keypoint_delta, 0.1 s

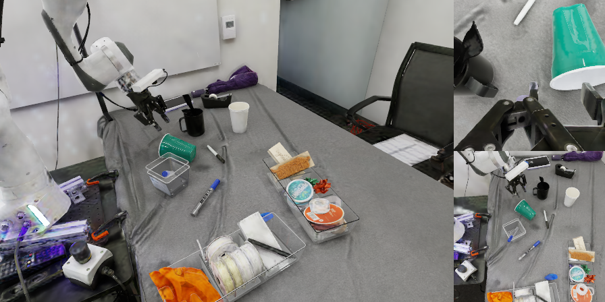R -276 490 916, 49 86 -12, -45 14 -88, 48. Camera 610, -3 57 82, 100 6 0

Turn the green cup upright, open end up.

R490517508519486488515489491
